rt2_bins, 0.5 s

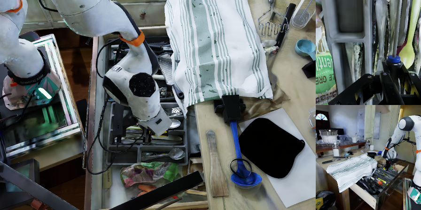R 315 -348 -106, 1 0 -100, 42 91 0, 21. Camera 208 -688 808, 18 42 -89, 92 -39 0

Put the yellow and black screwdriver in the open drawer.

0 128 128 108 128 128 128 254
